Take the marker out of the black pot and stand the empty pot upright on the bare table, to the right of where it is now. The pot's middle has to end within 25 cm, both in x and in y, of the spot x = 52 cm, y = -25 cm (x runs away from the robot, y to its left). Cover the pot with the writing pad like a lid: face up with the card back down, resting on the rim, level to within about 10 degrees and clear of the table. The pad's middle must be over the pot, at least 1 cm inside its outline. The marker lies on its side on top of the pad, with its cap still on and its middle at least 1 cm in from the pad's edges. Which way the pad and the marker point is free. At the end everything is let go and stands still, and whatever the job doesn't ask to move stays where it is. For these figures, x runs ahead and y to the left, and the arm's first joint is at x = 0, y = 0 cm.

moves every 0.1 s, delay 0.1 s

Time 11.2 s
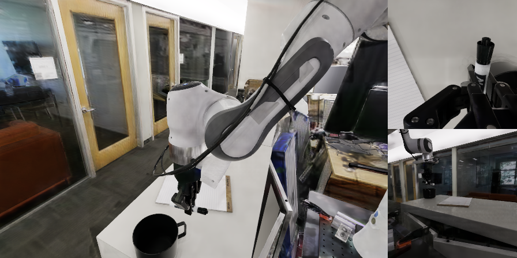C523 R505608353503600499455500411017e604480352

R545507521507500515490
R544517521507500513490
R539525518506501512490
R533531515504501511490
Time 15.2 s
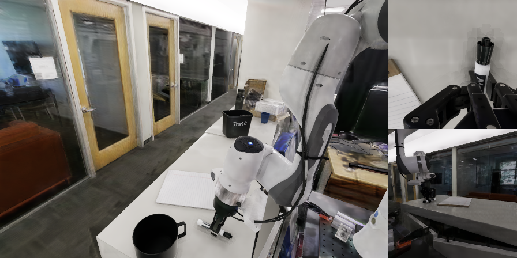C523 R525641362484598508455499411017e596485355

R501499500501499500522
R502499500501499500522
R502499500501499500513
hold
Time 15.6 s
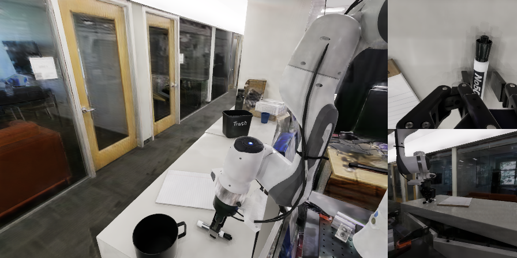C523 R525641362484598508455499411037e596485355

hold
hold
hold
hold
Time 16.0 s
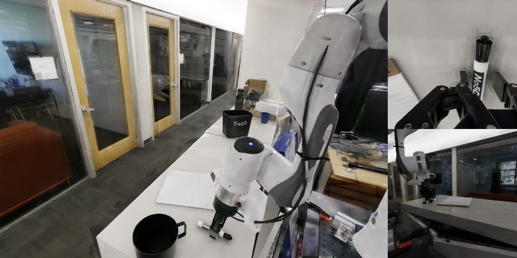C523 R525641362484598508455500411039e595485354

hold
hold
hold
R500488500
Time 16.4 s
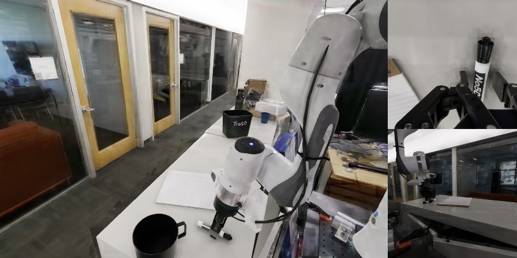C523 R525641362484598508456500410039e596485354

R500478500
R489473508499500500540
R482473518500498498540
R481478522500497497539
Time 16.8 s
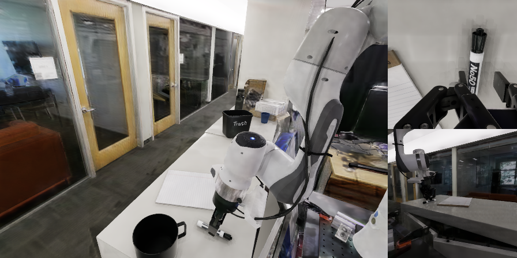C523 R523636362482598507456499410046e599483355

R474488527500496496529
R468496528500495496519
R462501529499495496510
R458506529498495495500
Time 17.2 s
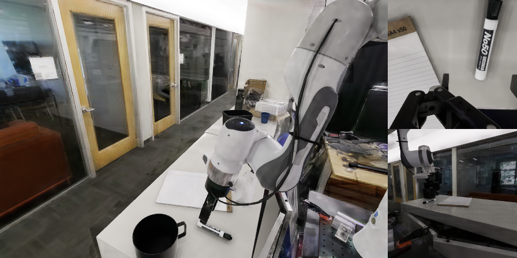C523 R516630370482598508460500408080e602482358

R455510529497495495500
R454512528497495495500
R452513528496494496500
R452513527496494496500
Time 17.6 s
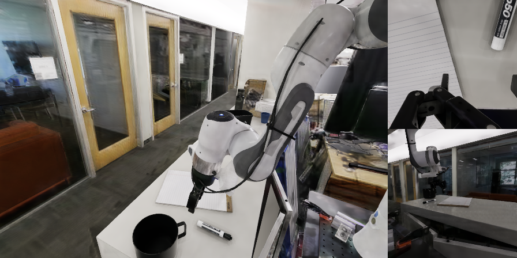C523 R506629379484598509465502406080e598486363

R452513527496495496500
R452512527496495496500
R451512527495495496500
R451512527495495496500
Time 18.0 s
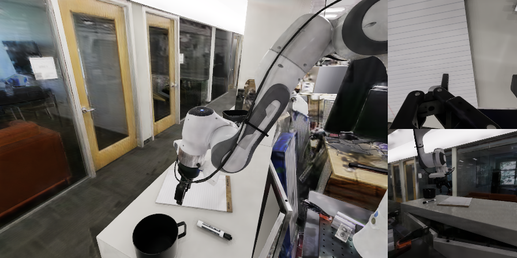C523 R495629388485599508471503404080e593492369

R451512528495495496500
R451512528495495496500
R451512527494495497500
R451512527494495497500
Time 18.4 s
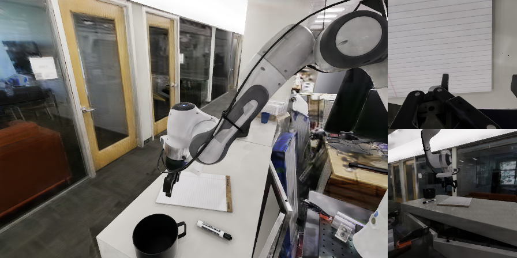C523 R483629398487599508476505403080e588500374

R451512528494495497500
R451512528494495497500
R453513526494495497500
R457513523494496498500
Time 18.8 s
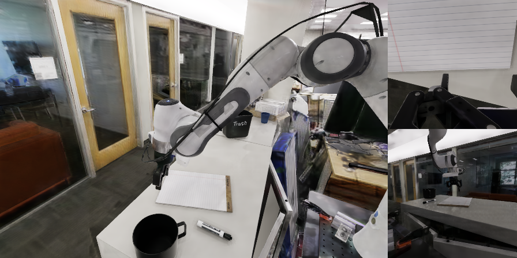C523 R472629406489599507482505402080e582510377

R462514518494497498500
R468514514494497498500
R472513510494498498500
R478512506494499499500
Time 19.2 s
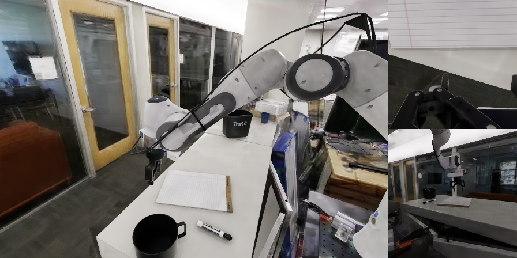C523 R464629413490599506486505401080e577520379

R483514503494500499500
R487516501494500499500
R489517500494500499500
R490518500494500499500
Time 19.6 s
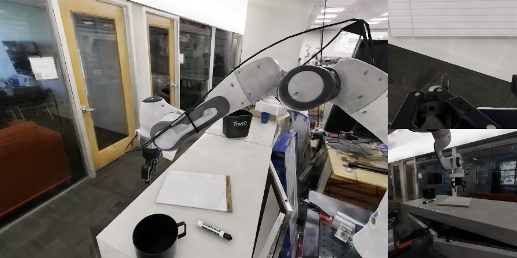C523 R460631415490599506488505401080e575526379

R491518500494500499500
R492517500494500499500
R494515499494500499500
R495512498495500499500
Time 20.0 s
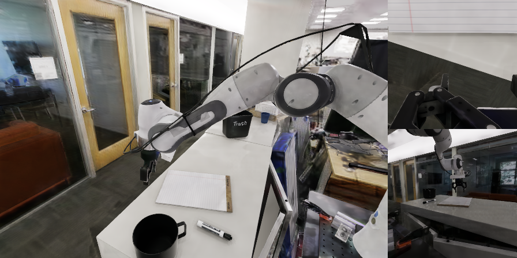C523 R458633416491599505488504401080e574530379

R496510498495501499500
R497509497495501499500
R498509497495501499500
R499509497495501499500
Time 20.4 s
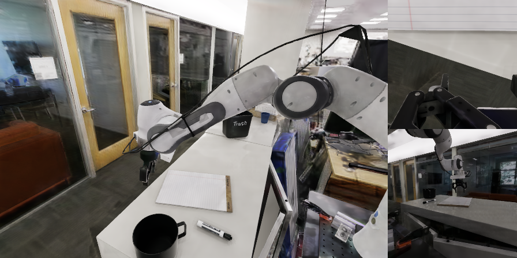C523 R458634416491599505489504401080e573532379

R497507499496501500500
R495502502497501501500
R494496504
R495493504
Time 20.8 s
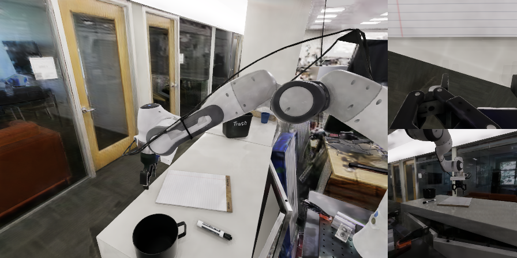C523 R458638414492600501488500401080e572535380

R497494503
R499496501
hold
R502501500
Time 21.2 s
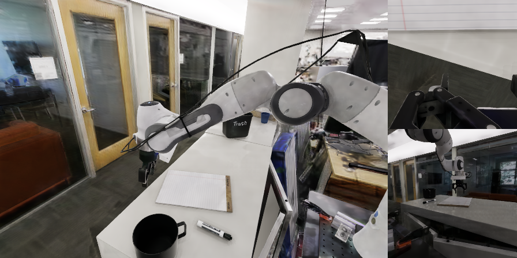C523 R457636415491600501488500401080e572536380

R502501500
R502501500
R502501499
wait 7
R500498501
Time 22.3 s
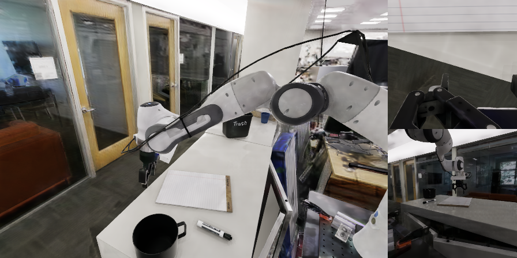C523 R457637415492600500487499401080e572536380

R500498501
R500498501
R502502502
R503507503
R505511505501499500500
R506513506
R507513506501499499500
R507513507501499498500
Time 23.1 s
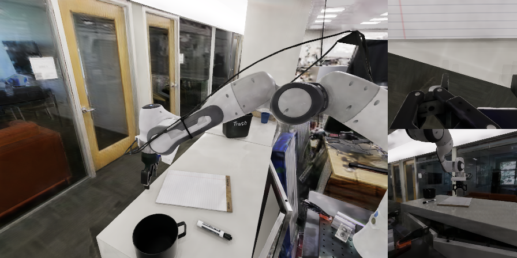C523 R459639416492600500488499401080e573536381

R507511507501499497500
R508510508501499496500
R510510506501499495500
R512510505501499494500
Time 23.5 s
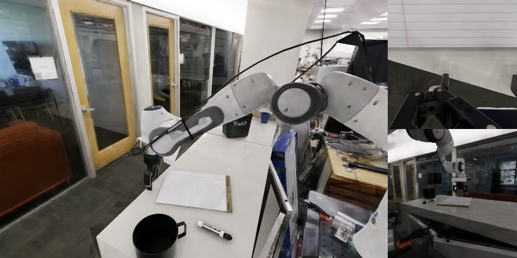C523 R461641417494600499489498401080e573536381

R512509503501499494500
R513508503501500495500
R514507503501500496500
R517507502501500497500
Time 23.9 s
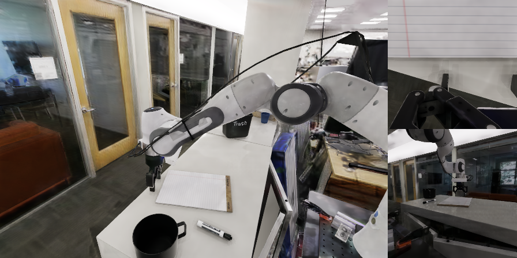C523 R464643417498600498489498401080e573536382

R519505502502500497500
R519502502
R520502502
R521502502
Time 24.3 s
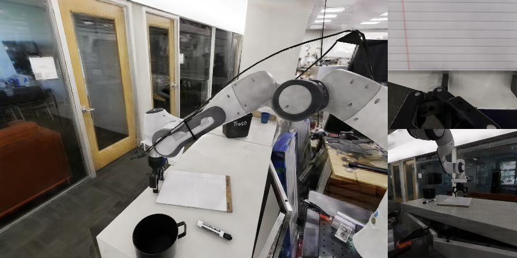C523 R468644416500600498489498401080e574534383

R522502502
R523502502
R524502501
R524502501
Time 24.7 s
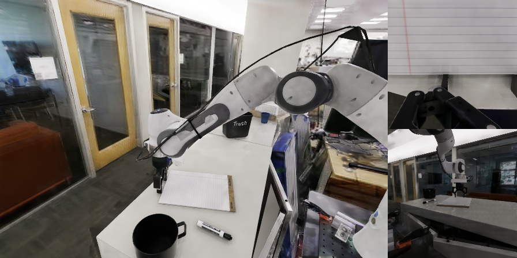C523 R472644416499600497490497401080e576529384

R524502501
R524502501
R524502501503501499500
R524502501503502499500
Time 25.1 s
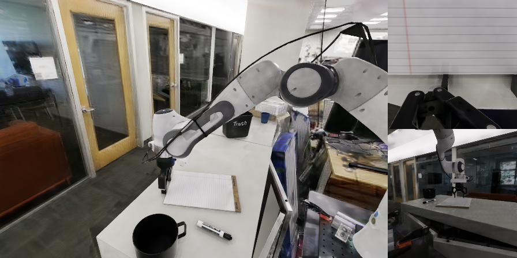C523 R477644415500600497491497400080e579524385

R525502501502502499500
R525502501502502499500
R524502501502502499500
R523502500502502499500
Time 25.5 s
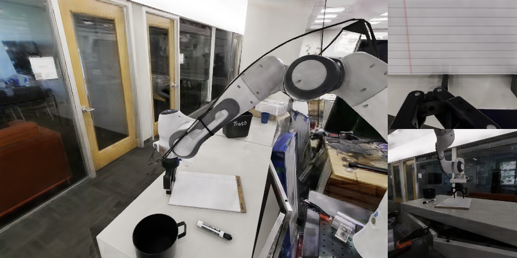C523 R482644415500600497491497400080e581520385

R523502500503502499500
R523502500503502499500
R523502500503502499500
R523501500502502499500
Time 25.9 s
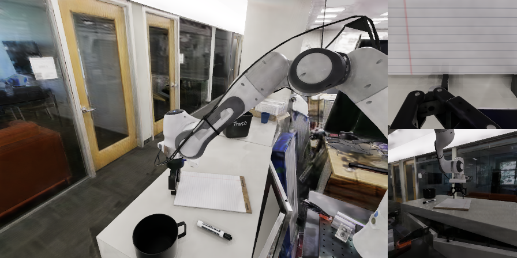C523 R487644414500600498491497400080e584516386

R523501501502502499500
R522501501502502499500
R522501501502502500500
R521501501503502500500
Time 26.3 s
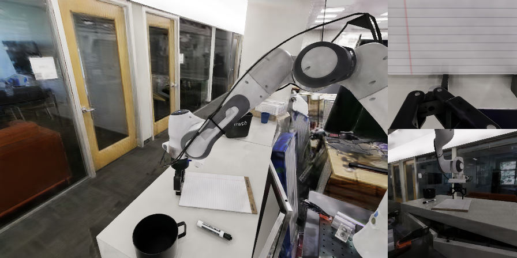C523 R492644414500600497491497400080e586512386

R522501501503502500500
R522501500502502499500
R522501501502502499500
R521501501502502499500
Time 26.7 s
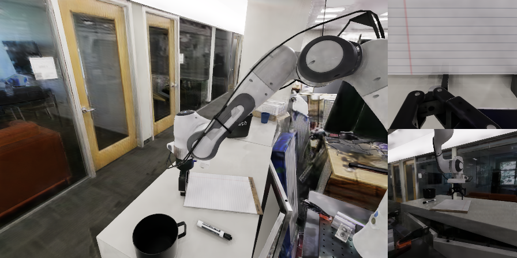C523 R497644413500600497491497400080e588509386

R521501501502502500500
R521501501503502500500
R521501501503502500500
R521501501502502499500
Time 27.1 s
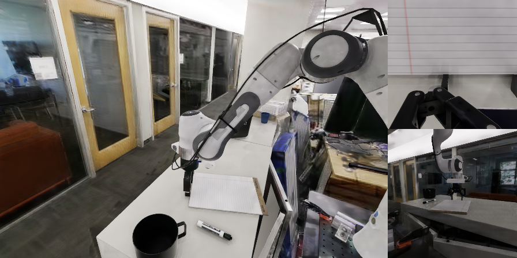C523 R501644413500600498491498400080e590506386

R521501501
R521501502
R519501502
R518501502
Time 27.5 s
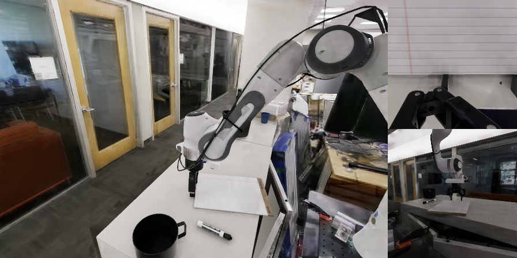C523 R506644412500600497490498400080e593504386

R516501502
R514501502
R514501502
R513501502
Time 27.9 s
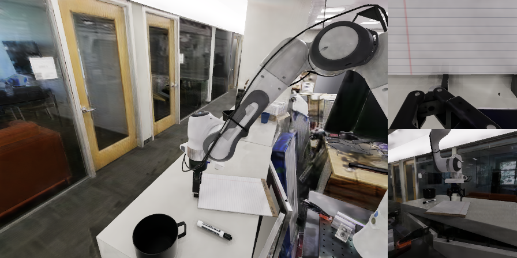C523 R510644412500600497490497401080e594502385

R511501503
R508501504
R506501504
R504501505
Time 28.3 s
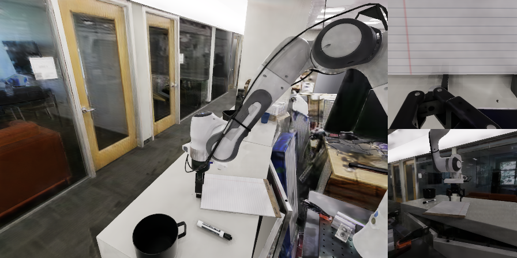C523 R513644411500600497490497401080e595501385

R503501505
R502501505
R501500503
R500500502
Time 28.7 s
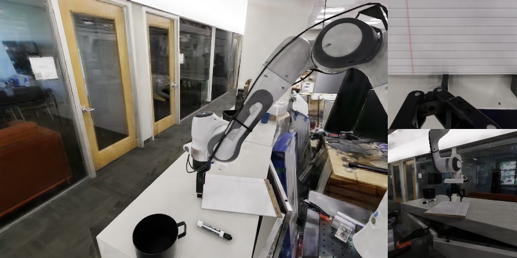C523 R514644412500600498490498401080e596500385

hold
hold
R498500500
R498500499
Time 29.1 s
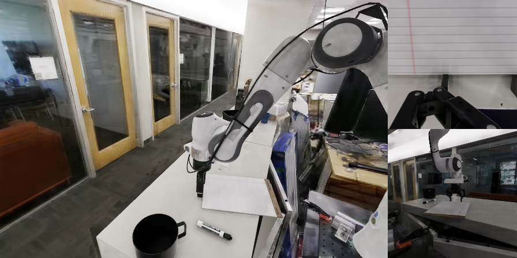C523 R514644413500600499489499401080e596500385

R498500499
R498500499
R498500499
R498500499
R498500500
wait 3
R496489501
R493479501
R493457501
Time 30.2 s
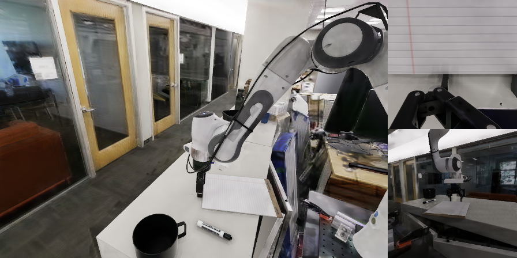C523 R513644413500600500489500401080e596499384

R494439500
R495428488499500499460
R495424478499500498460
R494442465499499498460
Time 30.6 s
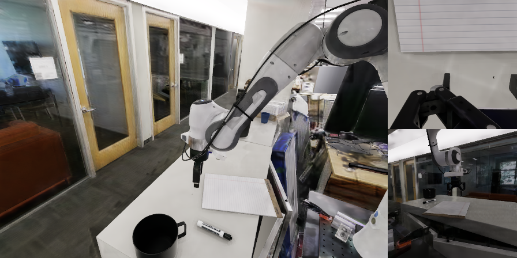C523 R509629413498600502488501401072e599494380

R494462456498500498469
R494480451498501497480
R499492462498501497490
R497496463498501497500
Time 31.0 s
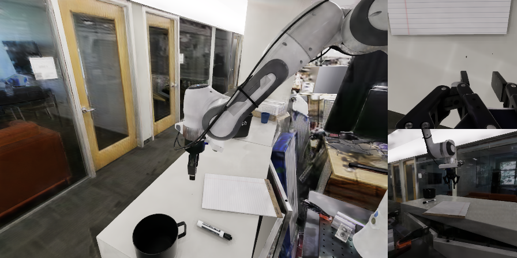C523 R504617402498600502488502401036e602487373

R495495462498502497500
R492493457499502497500
R495493466499502497500
R493492465499501497500
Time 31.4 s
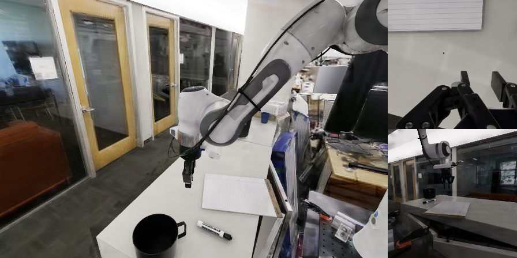C523 R501617390498600502487502401036e600487370

R492492465500502497500
R489492460500502497500
R492492469
R489491468
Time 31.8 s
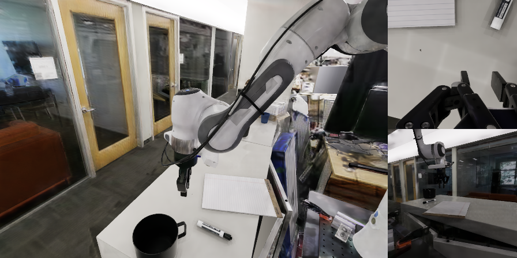C523 R498616379498600502485501401036e598487366

R488491468
R485491463501501497500
R488493472501501497500
R487494469501501497500
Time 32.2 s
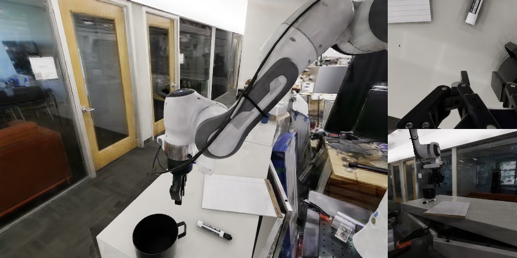C523 R494615368498600502485502401036e596487363

R485496468500502497500
R482496463500502497500
R485498471500501497500
R483499469500501497500
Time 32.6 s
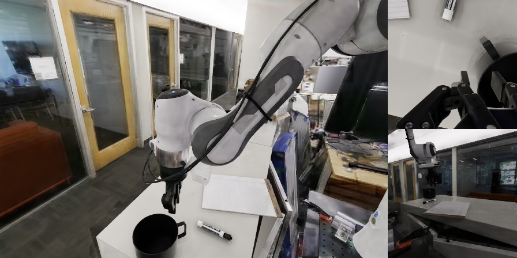C523 R491613358498600503483503402036e595487359

R482500467500501497500
R480499462500502497500
R483500470500501497500
R483500470500501497500
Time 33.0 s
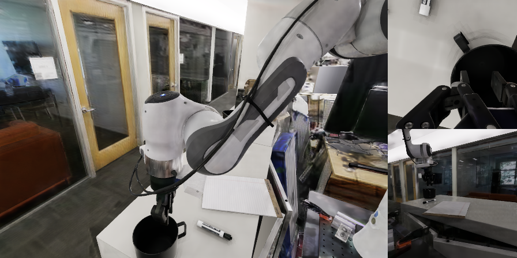C523 R487612347498600504482504402036e592489356

R484500473500501497500
R484500474500501497500
R485500476500501497500
R487500480500501497500
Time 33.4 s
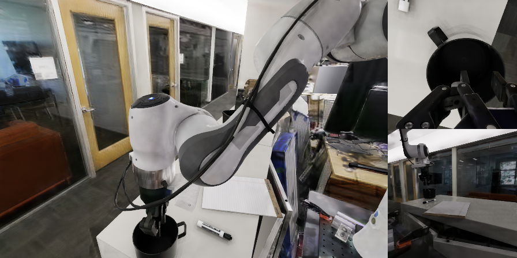C523 R483611338498600504481504402036e589491353

R489501484500501496500
R490501488500501496500
R491501490500501497500
R492501491500501497500
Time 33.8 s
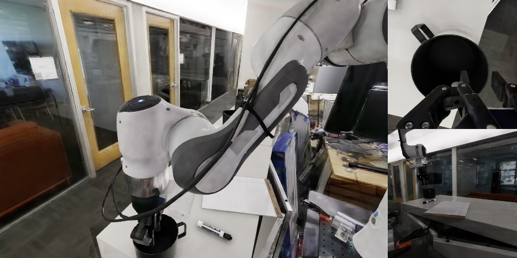C523 R481611333499600505480504402036e587492351

R493501492500501497500
R493501492500500497500
R493501492500500497500
R495501495500500497500
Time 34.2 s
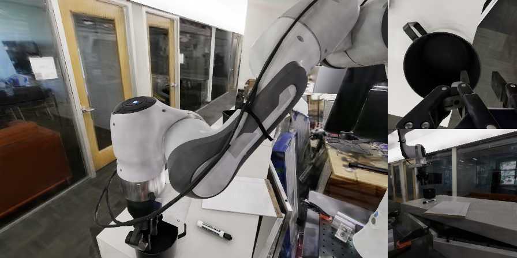C523 R479611330498600504480504402036e586493351

R496502498500500497500
R497502500500500497500
R497502501500500497500
R498501501500500497500
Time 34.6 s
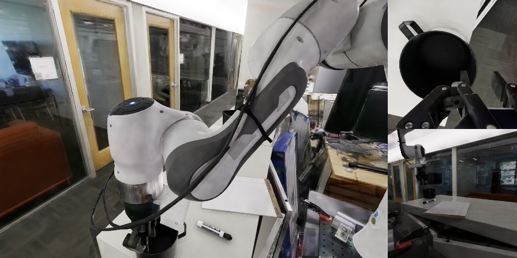C523 R479611329498600504480504402036e585494350

R498501501500500497500
R497501500
R498501499
R498501498
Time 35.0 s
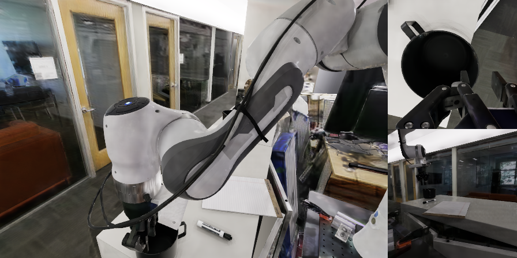C523 R478611330500600505480505402036e584495350

hold
hold
hold
R502499501
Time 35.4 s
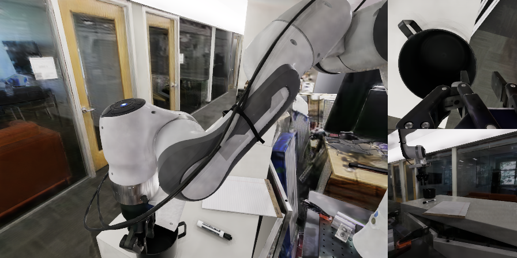C523 R478611329501600505480505402036e583496351

R502499501
R500509502
R498518502
R498531502
R496541502
R493540501
R492535500
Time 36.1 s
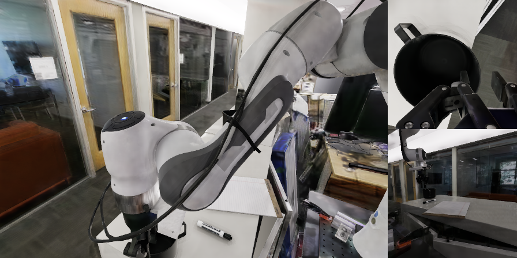C523 R479619329504600505481505402036e581499351

R491527499500502503500
R491520499501502503500
R491512499501501503500
R491507499501501504500
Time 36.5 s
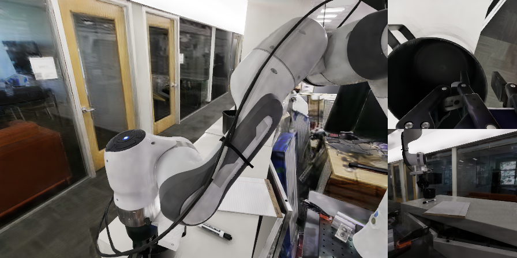C523 R479627330505600504481505402036e578503352

R491503499500501504500
R492502499500501504500
R493502499500501503500
R493502499500501503500
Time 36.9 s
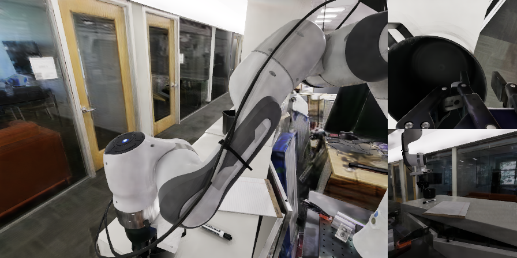C523 R479628330504600505481505402036e577504352

R495503499500501503464
R497502499500501502464
R499502499500501501467
R501501500500500500478
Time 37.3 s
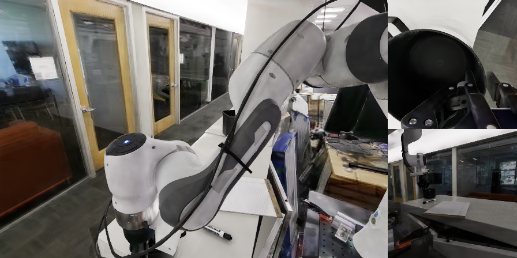C523 R477628329501600505480505402018e577504351

R502500500500500500487
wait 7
R502489500
R502479500
R502470500
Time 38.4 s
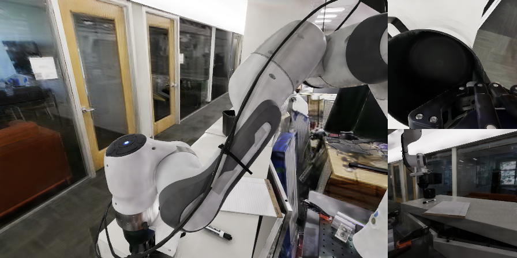C523 R477628329501600505480505402004e577504351

R503461500
R505467500
R508476500
R510485500500499496496
